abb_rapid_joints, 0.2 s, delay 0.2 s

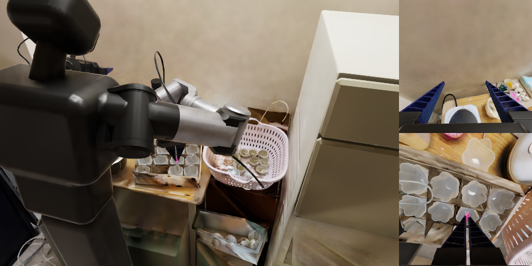R joints -46 -58 47 -123 -63 95 -53, 286 -201 57, 6 1 -100, 50 -86 2, 7. L joints -22 11 11 -128 18 70 92, 535 212 269, 94 -17 -30, -17 -99 2, 103. Camera -495 -507 840, 76 21 -62, 26 -96 0
T_ROB_R: MoveAbsJ [-46.3,-58.0,47.4,-123.3,-63.4,95.1,-52.6], vmax, fine, tool0;
T_ROB_R: g_MoveTo 7.2;
T_ROB_L: MoveAbsJ [-22.3,10.7,11.2,-127.6,17.7,69.7,92.2], vmax, fine, tool0;
T_ROB_L: g_MoveTo 103.4;

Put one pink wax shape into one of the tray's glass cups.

T_ROB_R: MoveAbsJ [-47.3,-59.1,51.0,-122.0,-63.3,91.4,-52.5], vmax, fine, tool0;
T_ROB_R: g_MoveTo 22.2;
T_ROB_L: g_MoveTo 102.8;
